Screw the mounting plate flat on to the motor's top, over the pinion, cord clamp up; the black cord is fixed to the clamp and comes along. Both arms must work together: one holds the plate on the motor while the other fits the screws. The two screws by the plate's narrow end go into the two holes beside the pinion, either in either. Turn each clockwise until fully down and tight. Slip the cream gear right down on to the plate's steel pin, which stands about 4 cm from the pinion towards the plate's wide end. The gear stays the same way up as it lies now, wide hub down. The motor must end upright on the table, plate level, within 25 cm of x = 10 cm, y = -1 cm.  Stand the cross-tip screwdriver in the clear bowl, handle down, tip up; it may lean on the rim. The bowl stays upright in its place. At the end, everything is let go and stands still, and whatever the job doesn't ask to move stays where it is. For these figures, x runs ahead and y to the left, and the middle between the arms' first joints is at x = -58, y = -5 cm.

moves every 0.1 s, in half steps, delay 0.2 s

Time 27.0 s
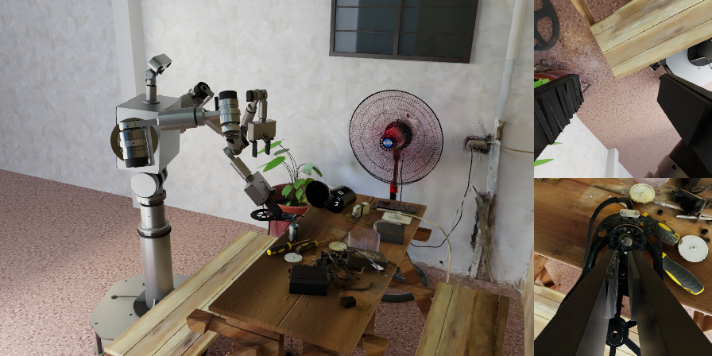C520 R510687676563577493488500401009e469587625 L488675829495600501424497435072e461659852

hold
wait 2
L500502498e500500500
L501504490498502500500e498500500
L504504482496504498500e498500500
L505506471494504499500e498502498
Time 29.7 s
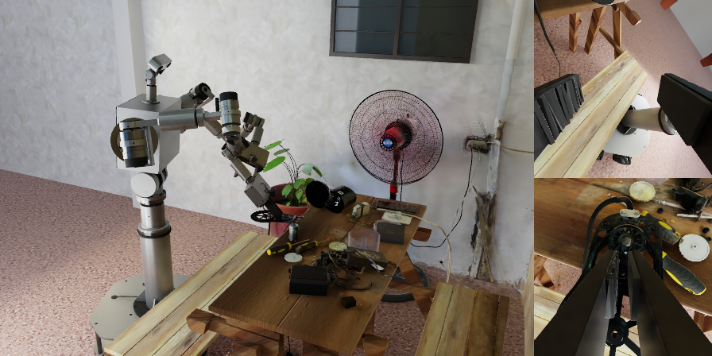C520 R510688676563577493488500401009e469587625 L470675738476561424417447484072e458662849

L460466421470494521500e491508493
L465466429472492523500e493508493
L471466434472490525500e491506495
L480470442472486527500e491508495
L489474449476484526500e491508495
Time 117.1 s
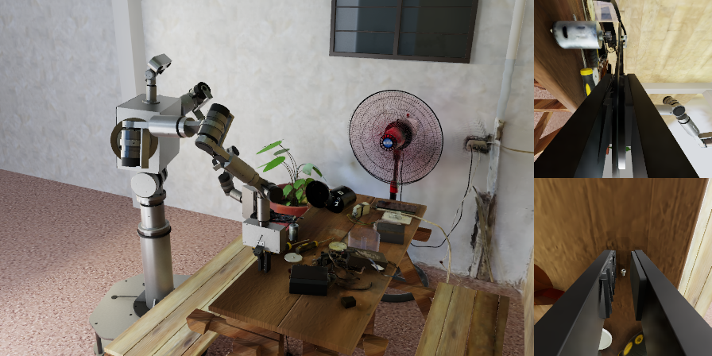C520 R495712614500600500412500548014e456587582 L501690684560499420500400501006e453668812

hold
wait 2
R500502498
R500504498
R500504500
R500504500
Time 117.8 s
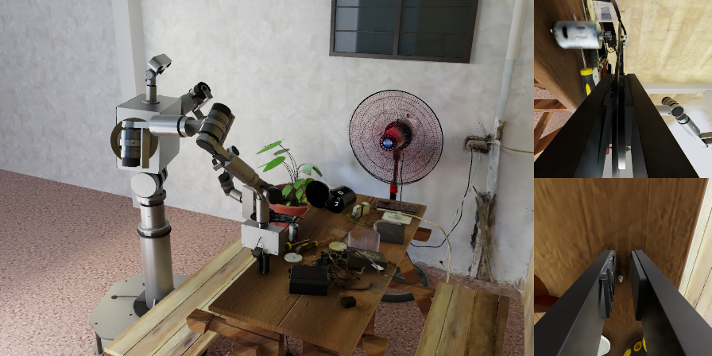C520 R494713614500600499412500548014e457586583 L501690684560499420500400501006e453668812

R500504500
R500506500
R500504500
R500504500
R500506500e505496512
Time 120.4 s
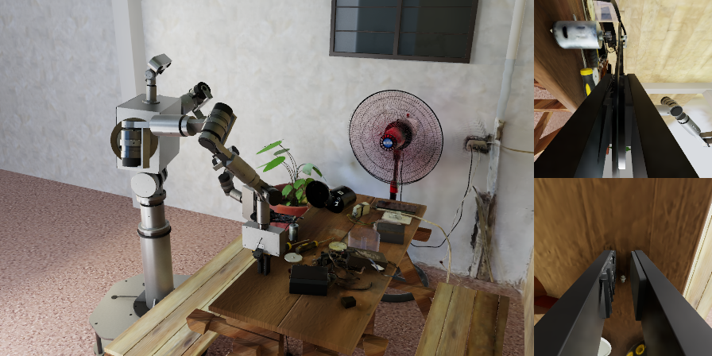C520 R495714614501600499412501548014e458586585 L501690684560499420500400501006e453668812

R500502500
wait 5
R498500498
R498500500500500500495
R500500500500500500495
R500500500500500500495
R500500500500500500495
R500500500500500500495
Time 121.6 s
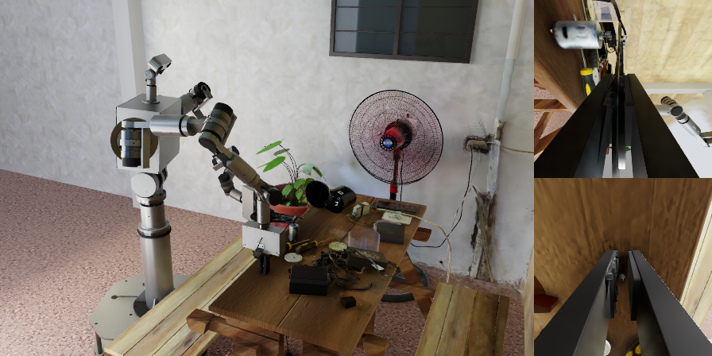C520 R495714614500600500412501548005e458586585 L501690684560499420500400501006e453668812

R500500500500500500495
hold
R500500500500500500508
hold
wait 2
R500488500
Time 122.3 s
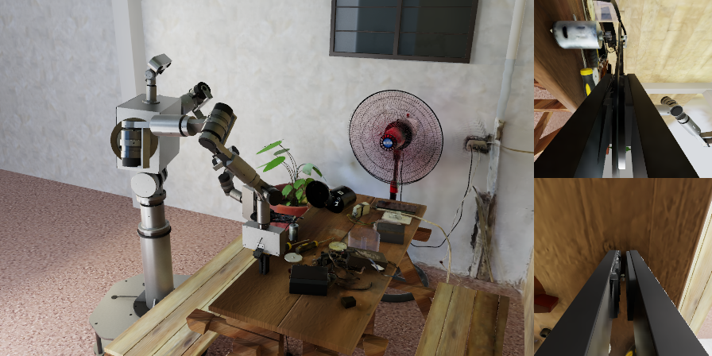C520 R495714614500600500412501548005e458585585 L501690684560499420500400501006e453668812

R500478500
R500472500500490500500
R502468500500482500500
R500480500500462500500
R502492500500444500500
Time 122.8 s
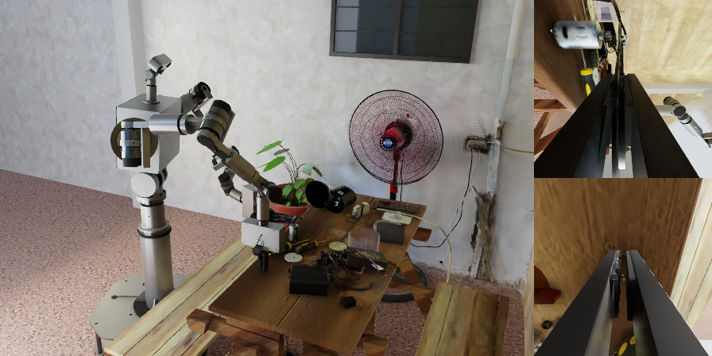C520 R494709614499600499409500542005e457583584 L501690684560499420500400501006e453668812

R500496500500440500500
R500496500500440500500
R500496500500440500500
R500496502500440500500
R500496500500440500500
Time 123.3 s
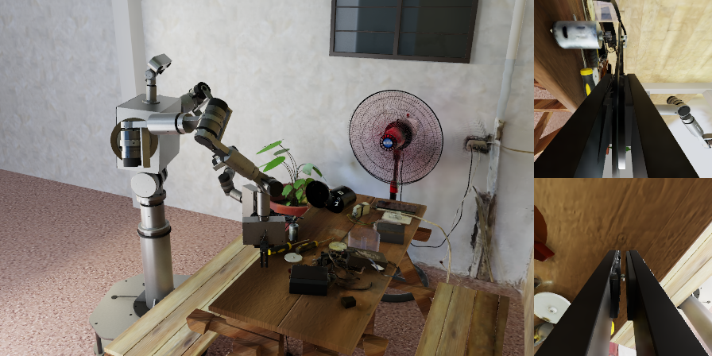C520 R495707614501600500401501484005e455583582 L501690684560499420500400501006e453668812

R500496500500440500500
R500498500500440500500
R500498500500440500500
R500496500500440500500
R500496500500440500500
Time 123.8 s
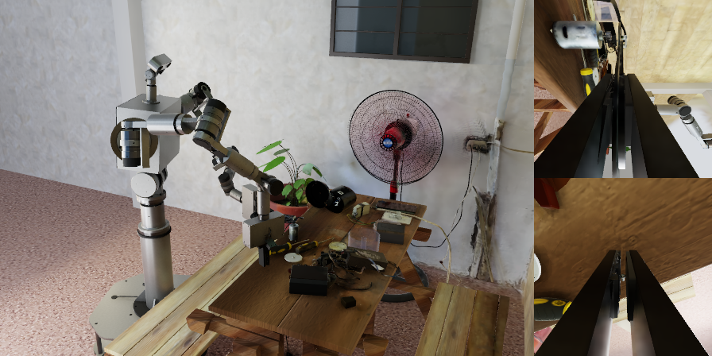C520 R496706614501600500428500431005e454583581 L501690684560499420500400501006e453668812

R500496500500442500500
R500496500500440500500e500494502
R500496500500440500500e500494502
R502494500500440500500
R502496500500440500500
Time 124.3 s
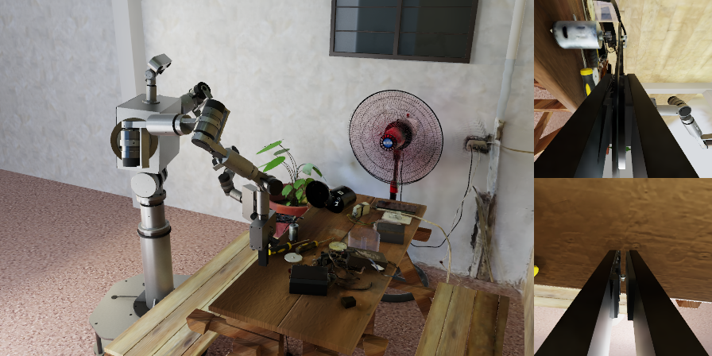C520 R495706614500600500479500402005e454584580 L501690684560499420500400501006e453668812

R500498500500440500500
R500496500500440500500
R500496500500440500500
R500496500500440500500
R500496500500440500500
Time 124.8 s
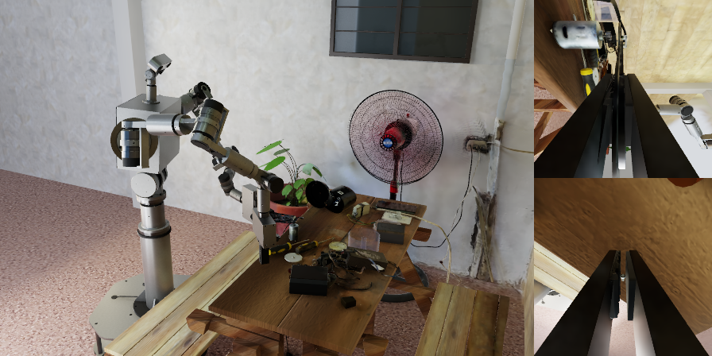C520 R496704615501600500534500406005e453584579 L501690684560499420500400501006e453668812

R500496500500442500500
R500496500500440500500
R500496500500440500500
R500496500500442500500
R500496500500440500500
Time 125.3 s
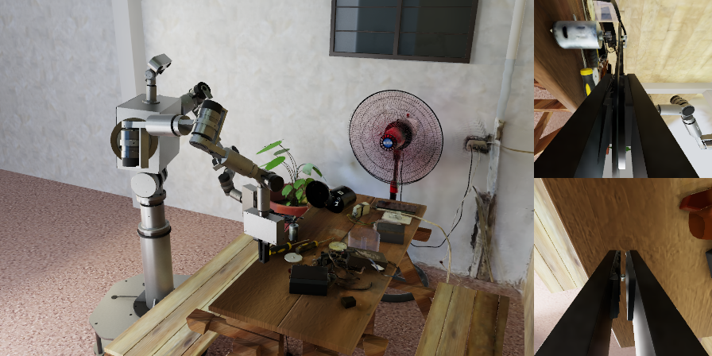C520 R496703615500600501581500441005e453584578 L501690684560499420500400501006e453668812

R500496500500440500500
R500498500500440500500
R500498500500440500500
R500496500500440500500
R500494500500440500500
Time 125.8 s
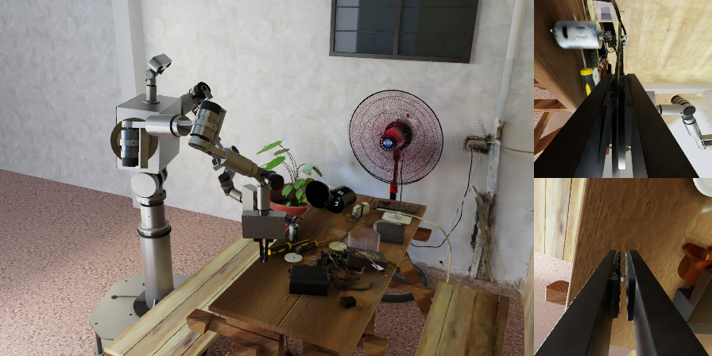C520 R495702615500600501600500504005e452585577 L501690684560499420500400501006e453668812

R502494504500440500500
R503494506500440500500
R503492508503458494500
R503492510507476487500e485484485
R503490512511488485500e476482478
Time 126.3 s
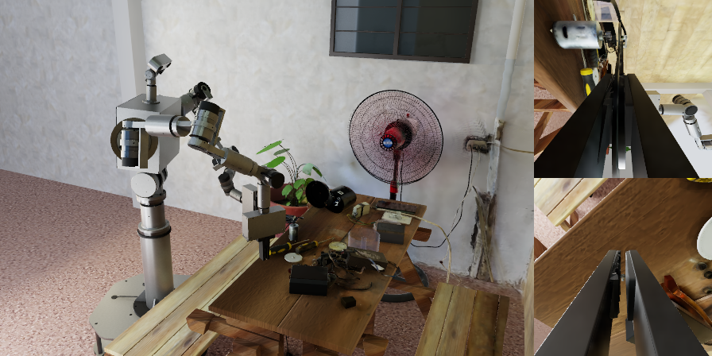C520 R495700617502600502584498554005e450585575 L501690684560499420500400501006e453668812

R503490512512498483500
R505488514514500481500
R504488518514500481500
R504488516514500481500
R504486518514500481500
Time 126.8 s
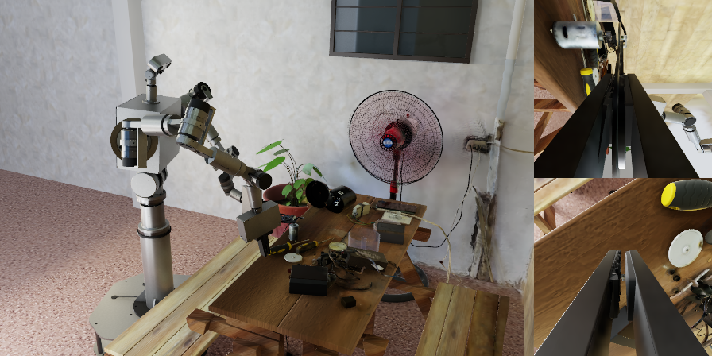C520 R496698620517598513579479557005e444582569 L501690684560499420500400501006e453668812

R504488516514500483500
R504488516514500483500
R501494508507500489500
hold
hold
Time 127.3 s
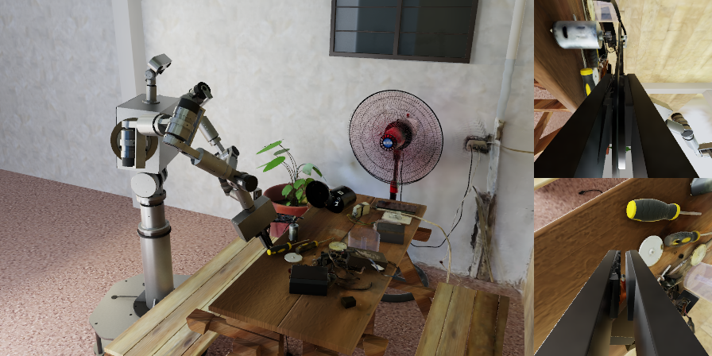C520 R499694625534591526573458553005e437581564 L501690684560499420500400501006e453668812

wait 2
R503494510505500491500
R506488518512500483500
R504488518514500481500
R504488516514500481500
R504488516512500483500
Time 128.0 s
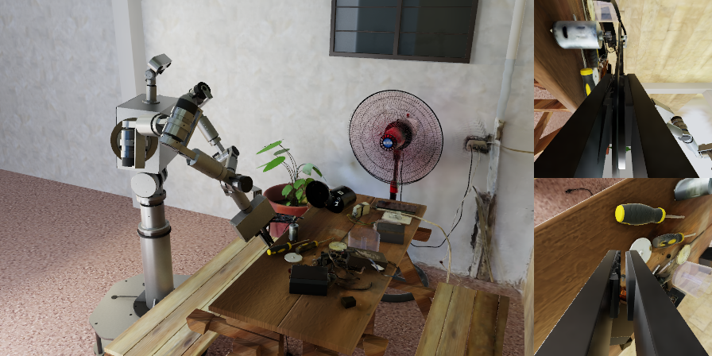C520 R500692628544584532568445549005e434581562 L501690684560499420500400501006e453668812

R504488518512500483500
R504488518514500481500
R502490518514498481500
R502492516512498481500
R502492516512500481500
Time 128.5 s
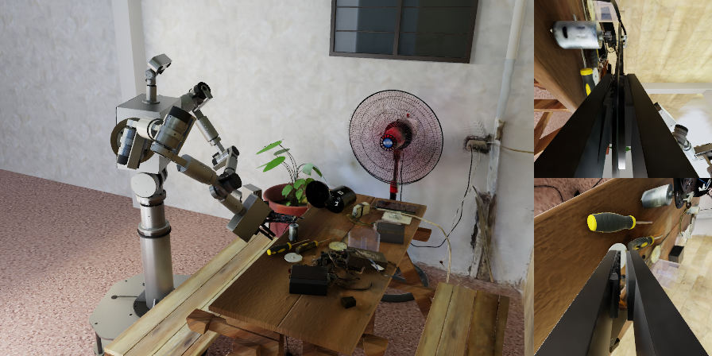C520 R502688633557570542557429541005e430585558 L501690684560499420500400501006e453668812

R499494514512500481500
R497494514512498483500
R503482526514496479500
R505480530516496476500
R503486528514496479500
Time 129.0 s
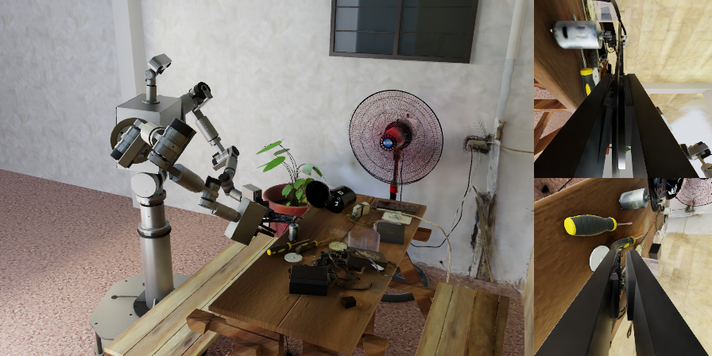C520 R503685636571551549542414529005e430593557 L501690684560499420500400501006e453668812

R502490522512498481500
R500496516514500483500
R502494518514500483500
R502498520512500483500e524544516
R504496520514500483500e526544520
